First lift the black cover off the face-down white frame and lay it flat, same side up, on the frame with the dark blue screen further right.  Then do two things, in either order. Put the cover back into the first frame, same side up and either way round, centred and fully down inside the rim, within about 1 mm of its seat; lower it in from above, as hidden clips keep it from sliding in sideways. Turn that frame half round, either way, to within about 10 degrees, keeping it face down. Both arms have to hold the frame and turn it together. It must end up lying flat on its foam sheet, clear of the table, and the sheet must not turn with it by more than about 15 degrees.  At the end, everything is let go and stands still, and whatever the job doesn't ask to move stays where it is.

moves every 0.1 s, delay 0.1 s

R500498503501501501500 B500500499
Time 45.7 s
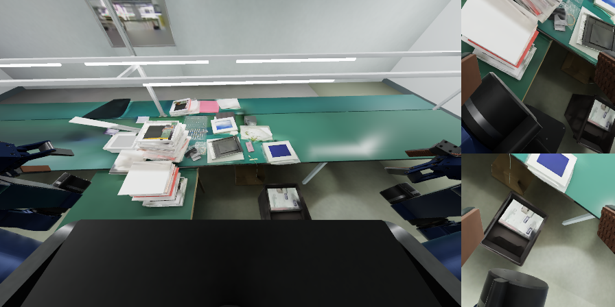C551 R626579309496582556581469550077 L368579311502582557582466546075 E500550

R504493510503503505500
R507485520506506511500
R509478529508508516500
R515472537510510520500
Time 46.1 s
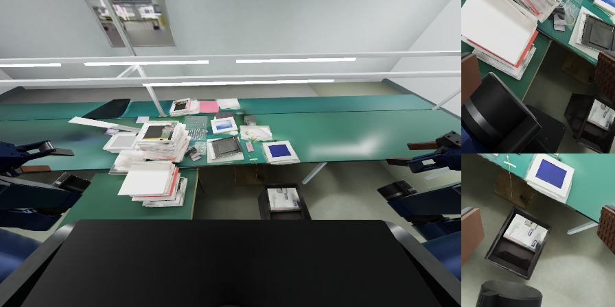C551 R628573318487575565589480541077 L368579311502582557582466546075 E500550

R523467543512513525500
R530464547512514530500
R538463552512515534500
R547468554510516536500
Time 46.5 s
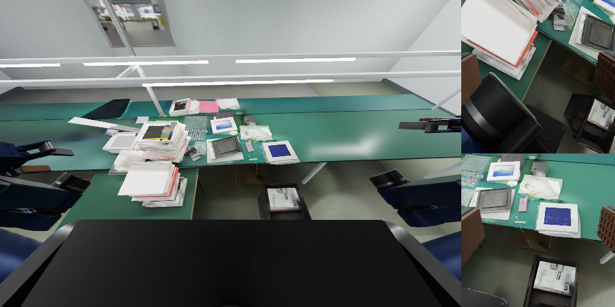C551 R641557339474552581596518520077 L368579311502582557582466546075 E500550

R555475556509517538500
R560485558507517540500
R561496559505516540500
R559508561503514540500
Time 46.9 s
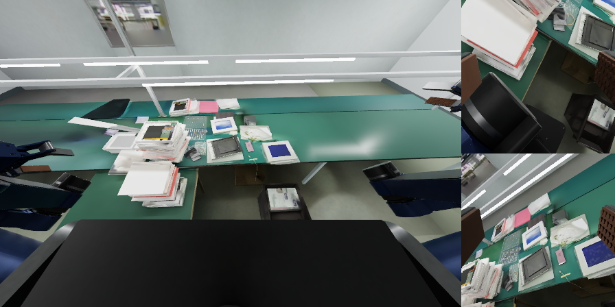C551 R667549365473524593570571502077 L368579311502582557582466546075 E500550

R554521563501513539500
R545532563499512537500
R533541563497510535500
R522545562495508533500
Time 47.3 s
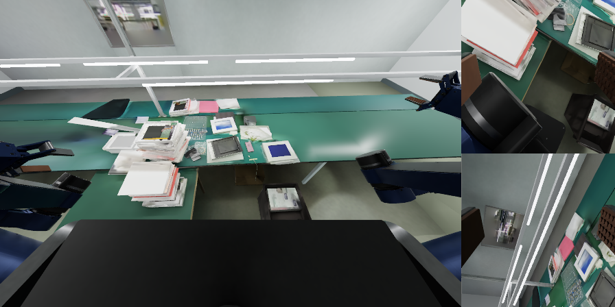C551 R687562393482511598518598492077 L368579311502582557582466546075 E500550

R510546558495506529500
R501546554495505525500
R493542547494504521500
R489537540494503517500
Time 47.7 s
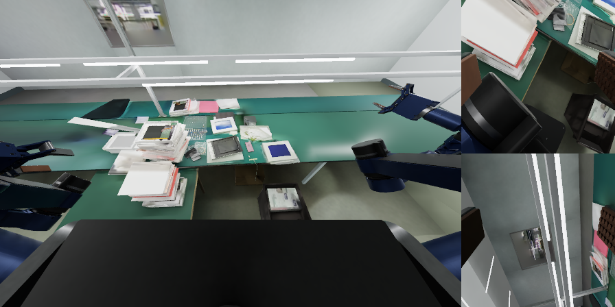C551 R689582418486512598475596485077 L368579311502582557582466546075 E500550

R489528531496502513500
R490520521497501509500
R495511511498500504500
R500503503
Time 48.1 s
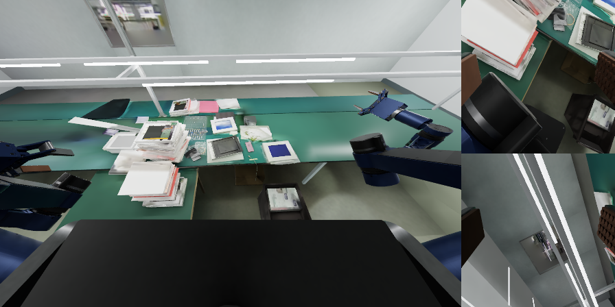C551 R683592429485515598460590480077 L368579311502582557582466546075 E500550

R503499499
R503499498
R503499498
R503499498
R503499498
R502500499
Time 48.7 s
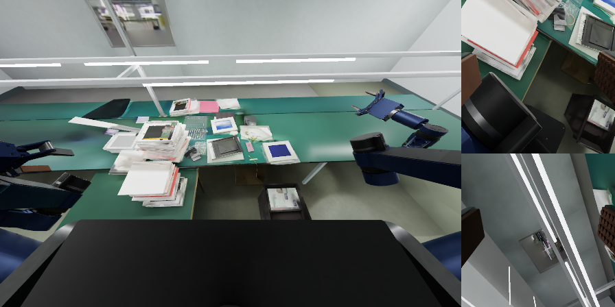C551 R683592429485515598460590480077 L368579311502582557582466546075 E500550

hold
hold
hold
R501502501499501501500
R502508506499502504500
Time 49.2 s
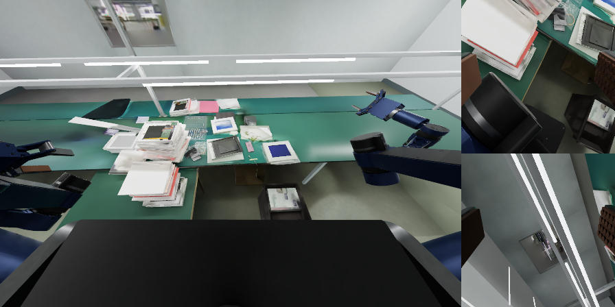C551 R684593429485516598460589480077 L368579311502582557582466546075 E500550

R502516513498503506500
R501525519497505509500
R500532523496506512500
R496540526495507514500
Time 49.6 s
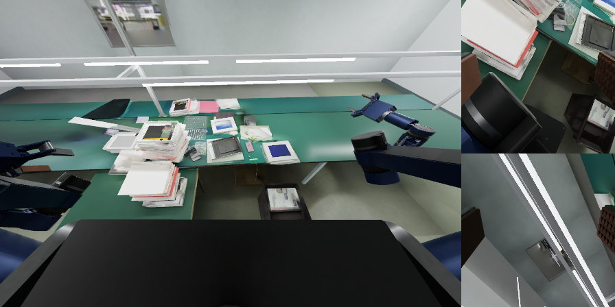C551 R685603436491518598447582479077 L368579311502582557582466546075 E500550

R492547528494508515500
R488554528492509516500
R481561527491510517500
R474563523491510517500
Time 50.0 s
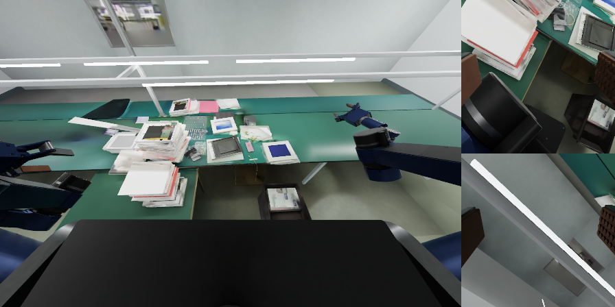C551 R681627449500528596426564481077 L368579311502582557582466546075 E500550

R464567519489509517500
R459569513488510516500
R453567507488510515500
R449563499487510514500
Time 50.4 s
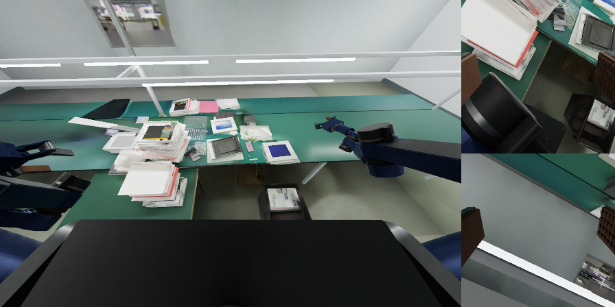C551 R664657454506546589410540485077 L368579311502582557582466546075 E500550

R443559492487510512500
R442552487488508510500
R442547482488507508500
R442540477488506507500
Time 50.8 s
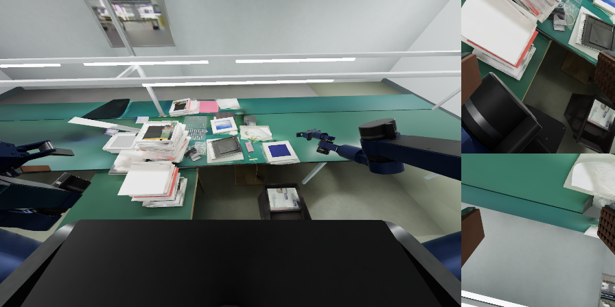C551 R639681448509563577403523492077 L368579311502582557582466546075 E500550

R449530475489507506500
R452524474491506504500
R458518475493504502500
R464514476493503502500
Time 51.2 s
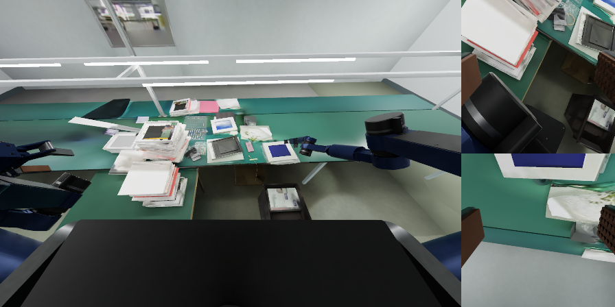C551 R619692437512574566401516499077 L368579311502582557582466546075 E500550

R473509480495502502500
R481505486497502501500
R490503492
R495501497
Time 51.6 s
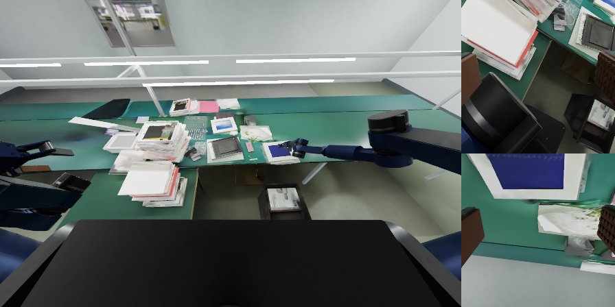C551 R611695430513578561401515501077 L368579311502582557582466546075 E500550

R499501499
hold
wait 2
R493503495498501501500
R472512481494503504500
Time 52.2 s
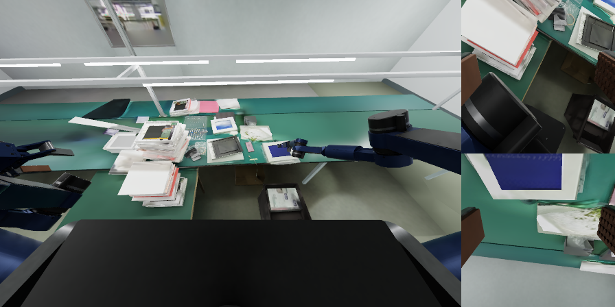C551 R609696428513580559401514503077 L369579311502582557582466546075 E500550

R445522461489505507500
R422528439484505509500
R409529419479504509500
R405524402475502508500
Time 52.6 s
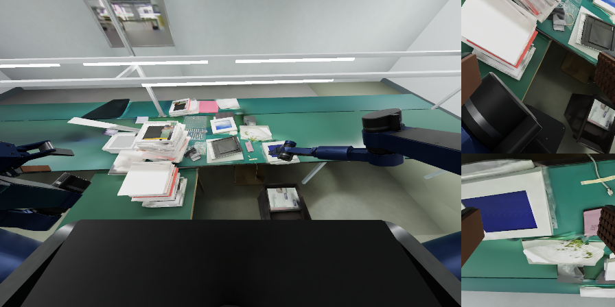C551 R581707404508592539400504509077 L368579311502582557582466546075 E500550

R409516393474500507500
R423506397476498505500
R443499414481497503500
R467497448489497502500
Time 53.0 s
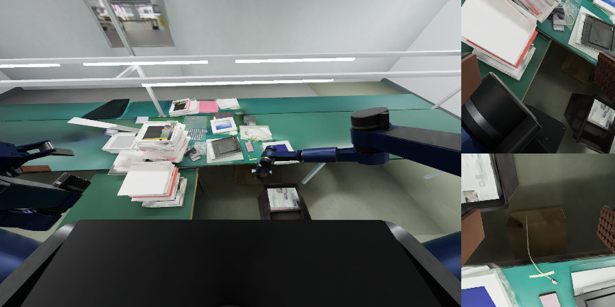C551 R548711360500600504400500506077 L368579311502582557582466546075 E500550

R488498481496498501500
R498500497
hold
hold
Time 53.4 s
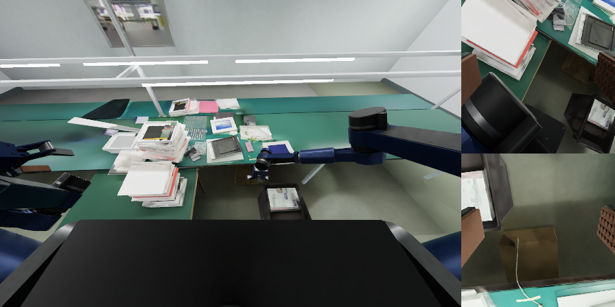C551 R545710355499600500400499505077 L368579311502582557582466546075 E500550

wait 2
L498499500
L491496500499500503500
L483492501499500507500
L475489501497500510500
L471484503497500511500
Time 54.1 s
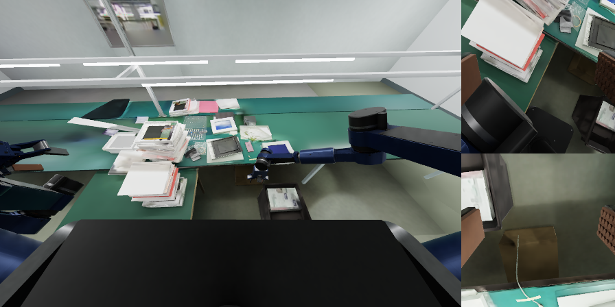C551 R545710355499600500400499505077 L362576312495583556584474547075 E500550

L469481502495501514500
L473477506494503515500
L477474510493505516500
L483474514491506516500
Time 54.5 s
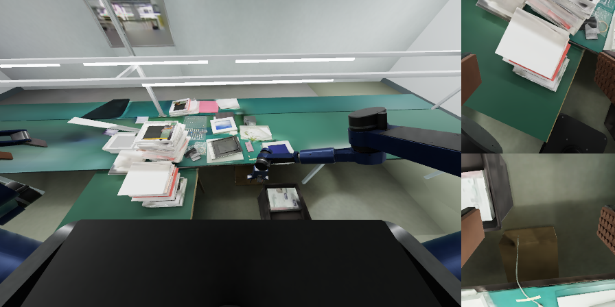C551 R545710355499600500400499505077 L350566315480584550590496544075 E500550

L491476519490508515500
L501482524488510514500
L510488528487511513500
L518496530486511510500
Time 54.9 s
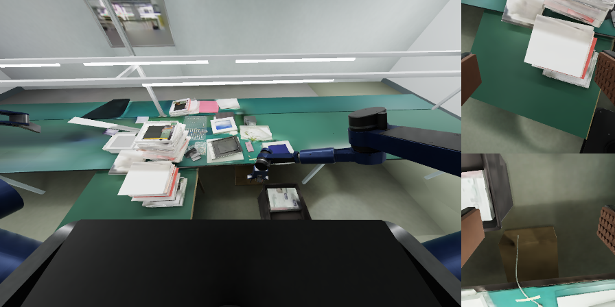C551 R545710355499600500400499504077 L350558325469586540593521529075 E500550

L525507530486511508500
L530516528486511507500
L532524524485510505500
L530528519486509503500
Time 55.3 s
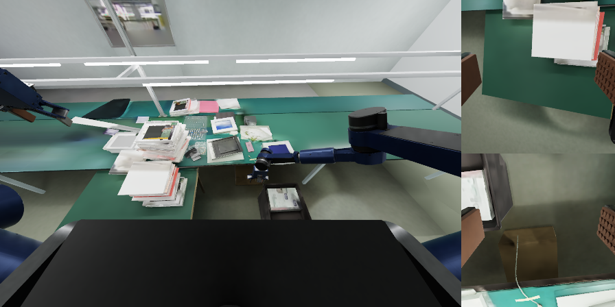C551 R545710355499600500400499505077 L363564338466590527594533508075 E500550

L529529515488508502500
L525527510490506501500
L519521506492504500500
L510512503496502500500
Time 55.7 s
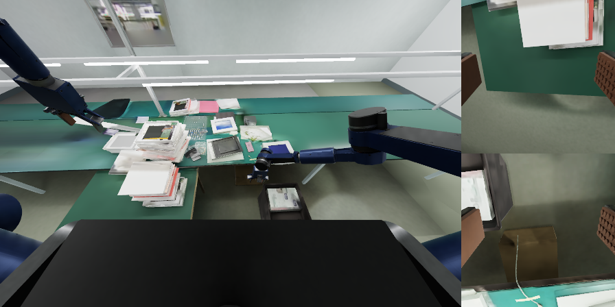C551 R545710355499600500400499505077 L374575343467593516594534494075 E500550

L503504501
L501501500
hold
hold
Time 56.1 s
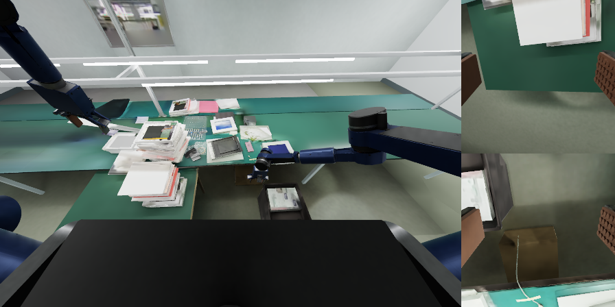C551 R545710355499600500400499505077 L375576343467593515594534493075 E500550

hold
L501501502
L506504510500499499500
L512510520499498498500
L518516529499497497500
L524523536499496496500
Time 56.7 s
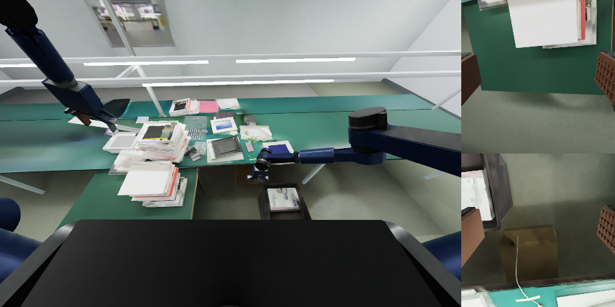C551 R545710355499600500400499504077 L380580351470594514595531496075 E500550

L531533542499495495500
L536543545499494495500
L540554546498493494500
L544565544498493494500
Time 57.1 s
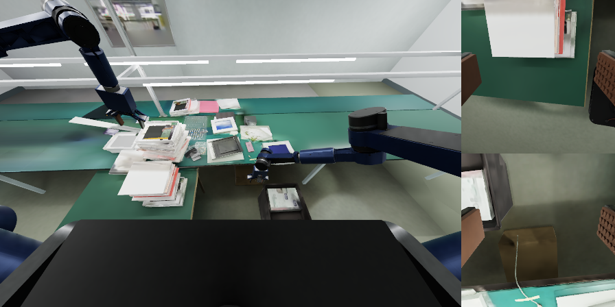C551 R545710355499600500400499505077 L395597371477597511597523505075 E500550

L548578539498492494500
L550587531498491494500
L550595521497491494500
L551600512497491493500
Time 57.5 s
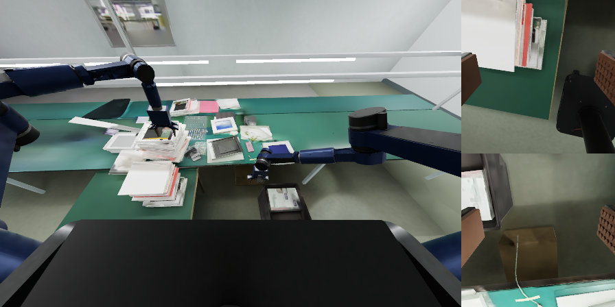C551 R545710355499600500400499505077 L416633387486599507597513518075 E500550

L549602501498490494500
L546601490498490495500
L545594481497491494500
L539587474497491495500
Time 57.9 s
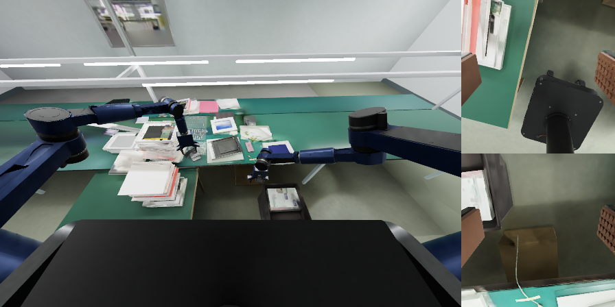C551 R545710355499600500400499505077 L435675386494600503594505533075 E500550

L532576470498492496500
L528564469498493497500
L522550471498494498500
L516535478499496498500
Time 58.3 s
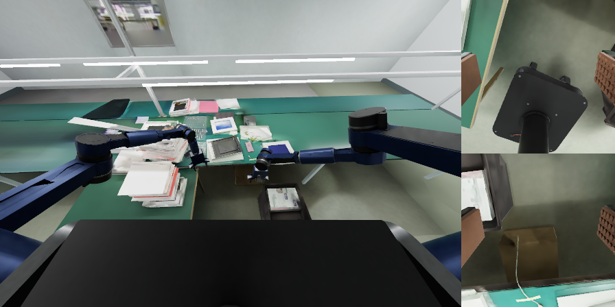C551 R545710355499600500400499505077 L448703375499600501590500544075 E500550

L509520487
L503508494
hold
hold
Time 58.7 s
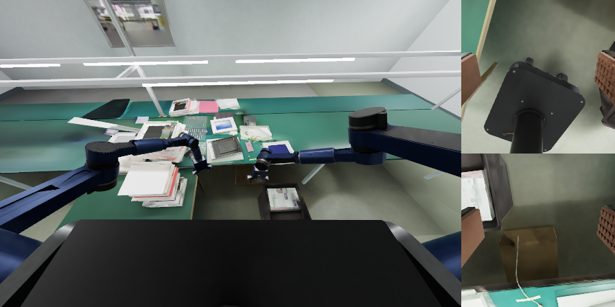C551 R545710355499600500400499505077 L450708371500600500589500546075 E500550

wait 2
B505499502
B510499504
B514498505
B518497506
B519497506
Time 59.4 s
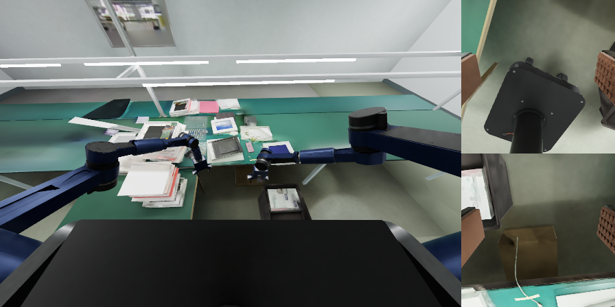C551 R545710356499600500400499504077 L449708372500600500589500546075 E500550

B519496506
B519496507
B519496507
B519497507
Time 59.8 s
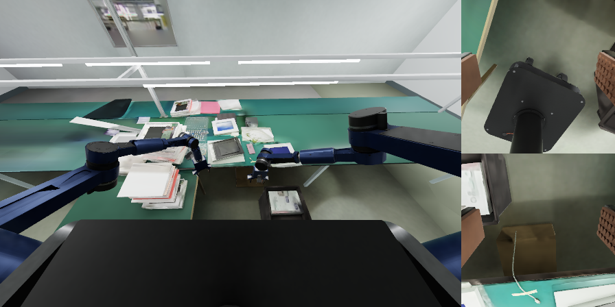C551 R544715358499600500400499504077 L449713373500600500589500546075 E500550

B519497507
B520497507
B520496507
B520496507
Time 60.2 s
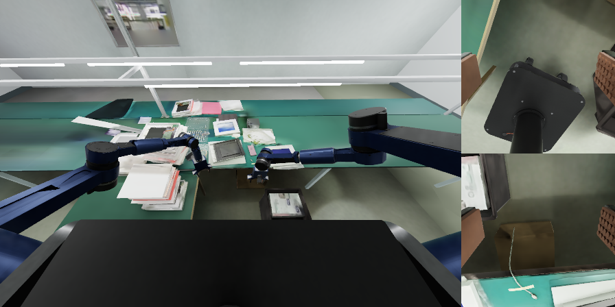C551 R544717357499600500400499503077 L449715372500600500588500547075 E500550

B519496506
B519496506
B519497507
B519497507
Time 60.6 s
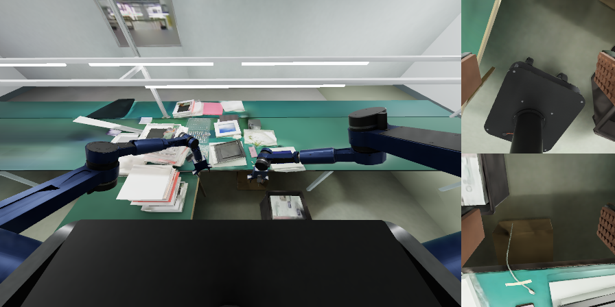C551 R549714359499600500400499504077 L454712374500600500589500546075 E500550

B519497507
B519496507
B519496507
B519496506
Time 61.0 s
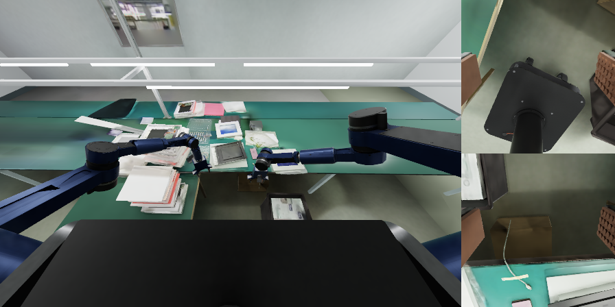C551 R545712354499600500400499504077 L450710369500600500589500546075 E500550

B519496506
B519496506
B519496507
B520496507
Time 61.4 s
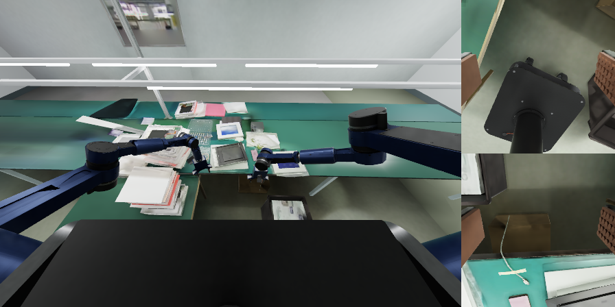C551 R543713357499600500400499505077 L448711373500600500589500545075 E500550

B520497507
B520497507
B519497507
B519496507
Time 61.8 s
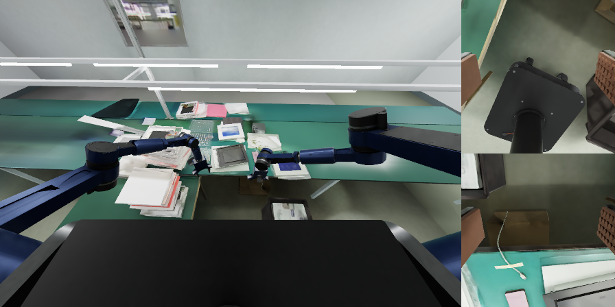C551 R545712352499600500400499504077 L449710367500600500589500546075 E500550

B519496507
B519496507
B519496507
B519496506
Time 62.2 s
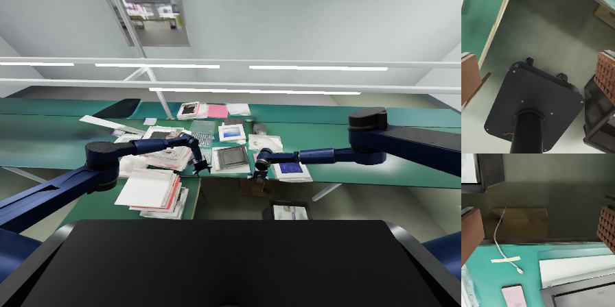C551 R544707357499600500400499504077 L449705372500600500589500546075 E500550

B519496506
B519496506
B519497507
B519497507
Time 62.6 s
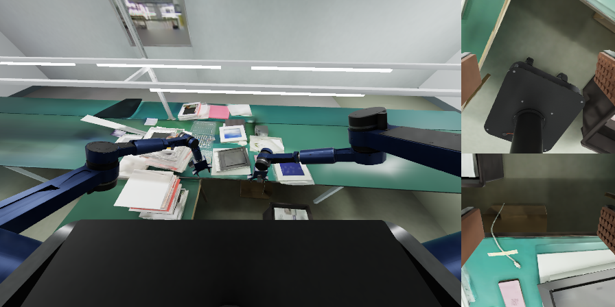C551 R545714356499600500400499504077 L450712371500600500589500546075 E500550

B519497507
B519496507
B519496507
B519496507
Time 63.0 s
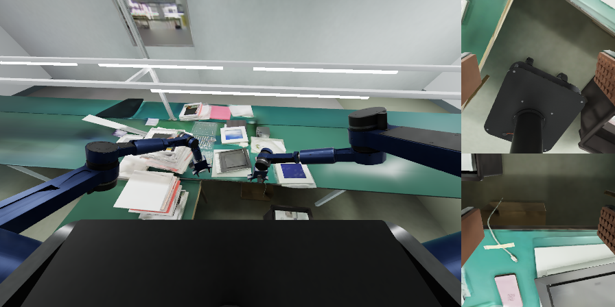C551 R544714355499600500400499504077 L449712370500600500589500546075 E500550

B519496506
B520497506
B520497507
B520497507
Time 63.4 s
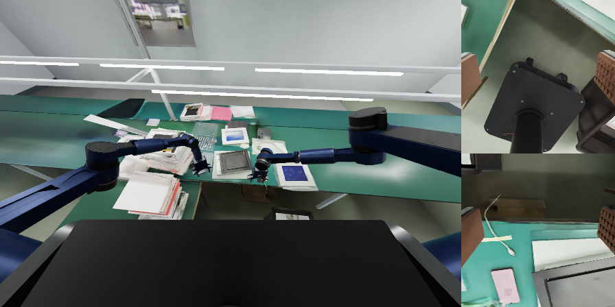C551 R548712355499600500400499503077 L452710369500600500588500547075 E500550

B519497507
B519497507
B519497507
B519497507
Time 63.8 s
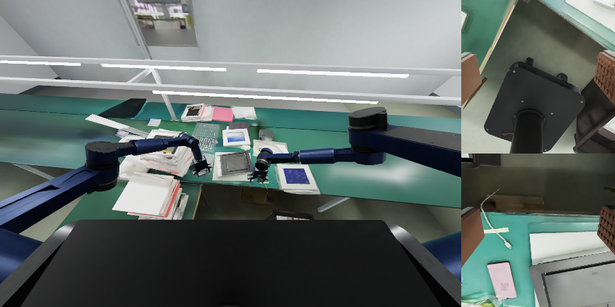C552 R547713356499600500400499507077 L453711373500600500590500544075 E500550

B519497506
B519497506
B519497507
B519497507
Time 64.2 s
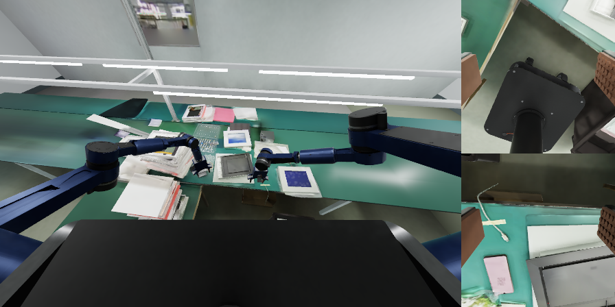C551 R544715356499600500400499503077 L448713370500600500588500547075 E500550

B519497507
B519497507
B519497507
B520497506
